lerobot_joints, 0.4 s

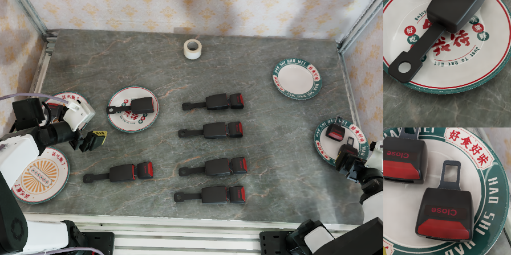R joints -56 68 25 -7 -25 -26, 225 -503 80, 69 -25 -68, -34 -94 0, 75. L joints 20 89 43 -15 46 54, 340 280 87, 52 -59 -62, -75 -66 0, 82. Camera 3 8 839, 40 -2 -92, -1 -100 2
{"right_j1.pos": -55.7, "right_j2.pos": 67.6, "right_j3.pos": 25.4, "right_j4.pos": -6.6, "right_j5.pos": -25.0, "right_j6.pos": -26.3, "right_grip.pos": 80, "left_j1.pos": 19.7, "left_j2.pos": 88.5, "left_j3.pos": 42.6, "left_j4.pos": -15.1, "left_j5.pos": 45.7, "left_j6.pos": 54.1, "left_grip.pos": 88}

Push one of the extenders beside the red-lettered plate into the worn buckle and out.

{"right_j1.pos": -55.7, "right_j2.pos": 67.6, "right_j3.pos": 25.4, "right_j4.pos": -6.6, "right_j5.pos": -25.0, "right_j6.pos": -26.3, "right_grip.pos": 79, "left_j1.pos": 10.8, "left_j2.pos": 112.7, "left_j3.pos": 75.0, "left_j4.pos": -46.8, "left_j5.pos": 55.0, "left_j6.pos": 83.3, "left_grip.pos": 88}
